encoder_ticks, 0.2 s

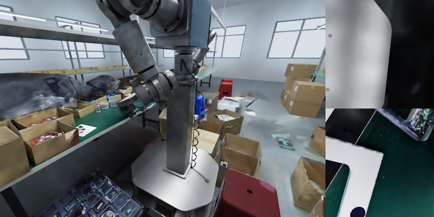R joints 120 -99 -34 25 -70 -61 -31, 355 -31 21, 6 -1 -100, -97 23 -6, 65, tips -106 -37 152, -142 -110 148, -114 -125 150, -52 -80 41, -35 -101 42. L joints -69 -105 -50 62 -65 46 -122, 280 69 41, -31 -29 -91, 65 64 -42, 74, tips -107 44 149, -137 120 147, -114 140 148, -46 83 41, -29 104 39. Camera -275 735 401, 45 -81 -37, -88 -48 0
3418,916,1658,2332,1254,1355,1693,65,-106,-37,152,-142,-110,148,-114,-125,150,-52,-80,41,-35,-101,42,1260,857,1475,2758,1303,2573,663,74,-107,44,149,-137,120,147,-114,140,148,-46,83,41,-29,104,39

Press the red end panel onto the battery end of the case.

3419,917,1661,2339,1254,1356,1691,62,-105,-37,152,-142,-110,148,-114,-125,150,-52,-80,41,-35,-101,42,1257,848,1470,2754,1302,2569,675,72,-107,44,149,-136,119,147,-114,140,148,-47,83,40,-29,104,39
